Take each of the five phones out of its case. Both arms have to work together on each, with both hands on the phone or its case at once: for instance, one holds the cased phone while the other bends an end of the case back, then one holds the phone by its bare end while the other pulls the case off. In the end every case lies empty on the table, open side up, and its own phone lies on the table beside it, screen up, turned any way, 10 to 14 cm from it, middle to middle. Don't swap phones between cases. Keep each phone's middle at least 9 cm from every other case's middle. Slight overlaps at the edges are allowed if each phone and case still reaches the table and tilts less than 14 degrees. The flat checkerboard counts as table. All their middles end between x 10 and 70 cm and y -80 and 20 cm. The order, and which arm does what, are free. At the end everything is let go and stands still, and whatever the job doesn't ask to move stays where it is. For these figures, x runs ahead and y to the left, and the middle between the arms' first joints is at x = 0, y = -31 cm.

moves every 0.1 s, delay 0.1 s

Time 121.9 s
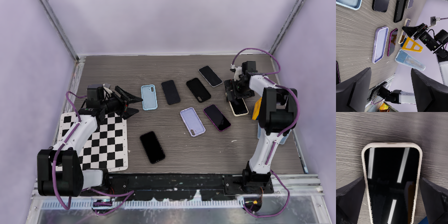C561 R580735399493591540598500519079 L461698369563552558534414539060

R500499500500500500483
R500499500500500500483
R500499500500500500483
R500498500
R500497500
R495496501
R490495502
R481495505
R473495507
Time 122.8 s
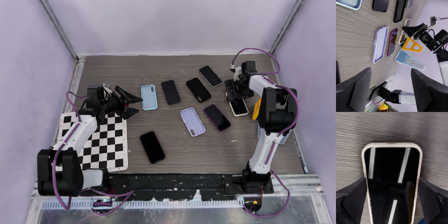C561 R580735399494591540598499518075 L461698369563552558534414539060

R471497508
R475500508
R488500507500500502515
R495500506500501502515
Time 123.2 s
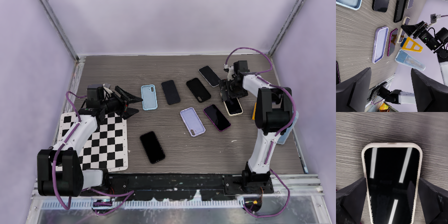C561 R573735399494592540598498519076 L461698369563552558534414539060

R496499506500501502514
R496500505
R496499505
R497499505
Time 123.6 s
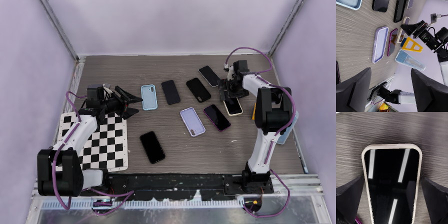C561 R573735400494592540598498518089 L461698369563552558534414539060

R497499504
R497499502
R498499500
R499499498502499501500
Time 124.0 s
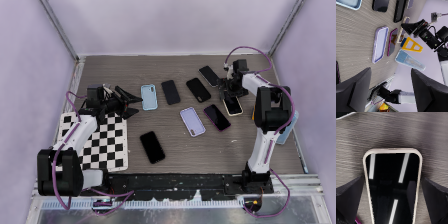C561 R572735401494592540598499518089 L461698369563552558534414539060

R500498496503499501500
R502496489509500502500
R504495482515500502500
R505494475519500503500
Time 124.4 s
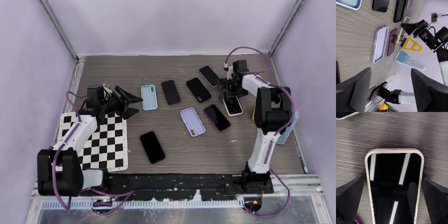C561 R572735399492589545598499519089 L461698369563552558534414539060

R507493475520500504500
R508494480520500504500
R508494485519500503500
R507494489517500503500
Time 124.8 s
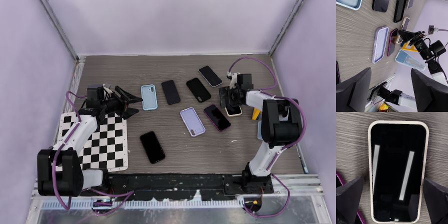C561 R572735391489580559598500519089 L461698369563551558534414539060

R506495494513500502500
R506495494511500502500
R506496493510500501500
R507497491510500501500
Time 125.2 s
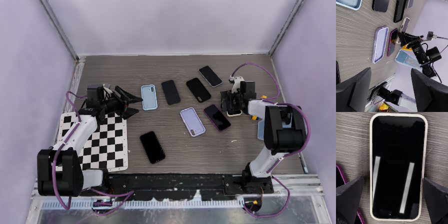C561 R572734389487574565598500520089 L461698369563551558534414539060

R507498489510501501500
R508498488510501501500
R507499490508501501500
R507499492505501501500
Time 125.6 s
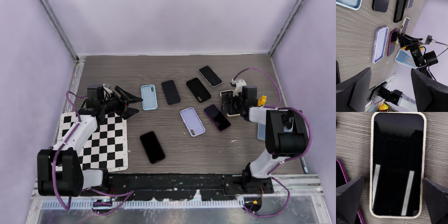C561 R573734387486568572598500520089 L461698369563551558534414539060

R506499494503501500500
R506499494
R506499494
R506499494
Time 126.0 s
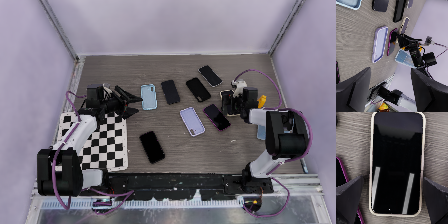C561 R573734387485567573598500520089 L461698369563551558534414539060

R506499495
R504499497
R502499500
R501499501
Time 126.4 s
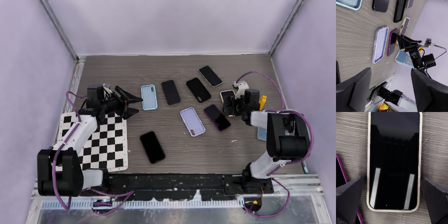C561 R574734385486566574598500519089 L461698369563551558534414539060

hold
hold
R501499501501500499469
R501499501501500499469
R501500501500500499476
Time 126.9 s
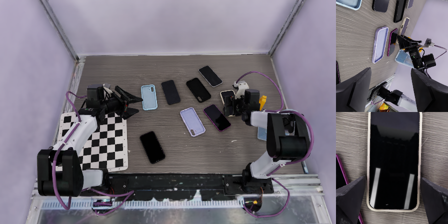C561 R574734385486566574598500519075 L461698369563551558534414539060

R500499501500500500483
R500499501500500500483
R500499501500500500483
L497503499
R500497501 L493506499501499501500
R500490501 L488511499
R500482501 L486516498502499501500
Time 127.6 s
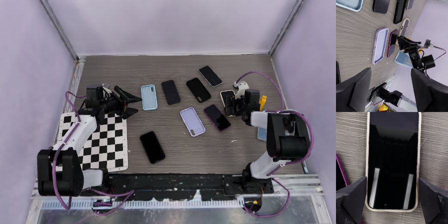C561 R574734385486566574598500519075 L460698370562551559533414539060

R487475499500499501490 L488521497502500502500
R475468499 L493525496
R467463503502498502490 L497523496501502501500
R457463505503496504490 L500518496
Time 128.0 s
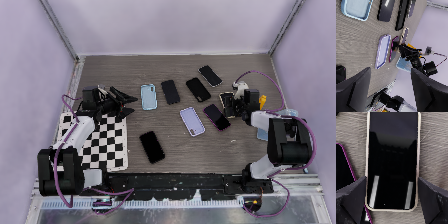C561 R570731381485570570598500521075 L456701371559551562533414538060

R455466506502495507490 L501515494
R455470505501495508490 L502511494
R453473503500495509490 L502510494
R450473503501494510490 L502511493498503500500
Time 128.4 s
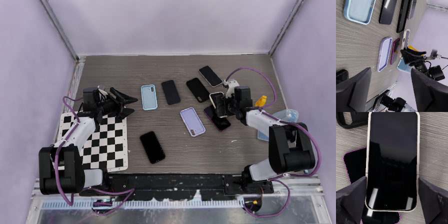C561 R558726379477571566596505528075 L455702371559550563533413537060

R449471503502494511490 L502512492498503500500
R447470504502493512490 L502511493498502500500
R446470504502493512490 L502508495
R444470504501492513490 L501502498
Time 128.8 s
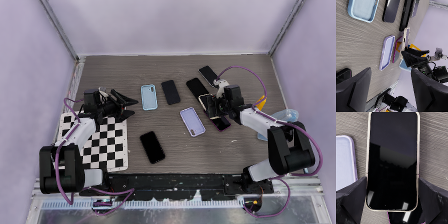C561 R545723376468572561593512535075 L456705369560551561534414539060

R442472503501492513490
R442476502499492513490
R442480501498492513490
R442482499497491513490
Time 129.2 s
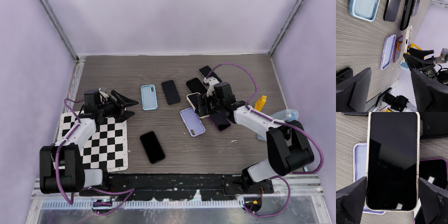C561 R532719375458570558589518542075 L456705369560551561534414538060

R441481499498491513490
R441480499498491513490
R439479499498491513490
R438479499498491514490
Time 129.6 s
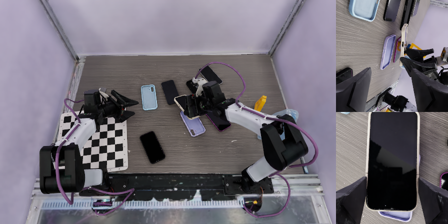C561 R516718372447569549583528549075 L456705369560551561534414538060

R439480498498491514490
R439480497498491514490
R438479498498491514490
R439478500499491515490
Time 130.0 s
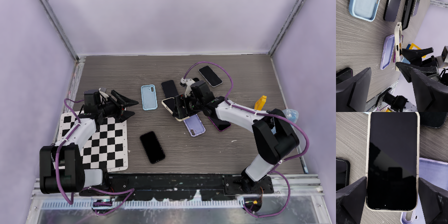C561 R503717369439568541576535554075 L456705369560551561534414538060

R450478502500493513490
R455479502501494513490
R460480503501494512490
R460480504502494512490
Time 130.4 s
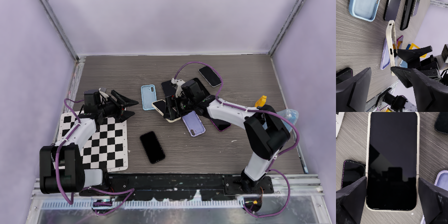C561 R494717367434567535572541556075 L456705369560551561534414538060

R461480504502494512490
R464480503503495511490
R467480503503496511490
R468479504503496511490
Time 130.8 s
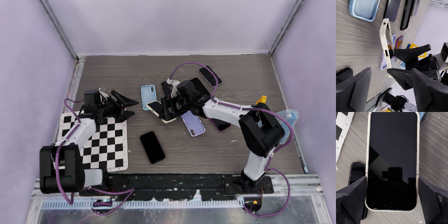C561 R489718367432566532569544558075 L456705369560551561534414538060

R469479505503496511490
R469479505503496511490
R470479505503496510490
R473480504503496510490
